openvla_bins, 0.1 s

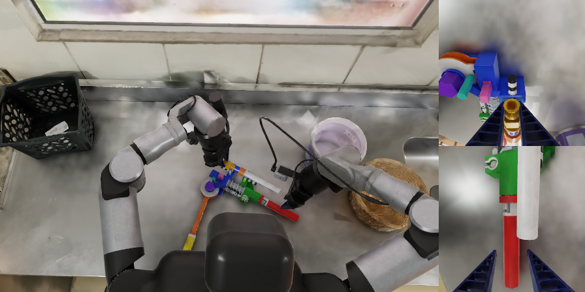R 217 190 1137, -44 49 75, 42 -63 66, 42. L 18 59 1168, 18 50 85, 48 -80 37, 20. Camera 1181, 1 -40 -92

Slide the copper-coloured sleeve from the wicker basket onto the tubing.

128 128 128 128 128 128 102 128 128 129 128 128 128 0
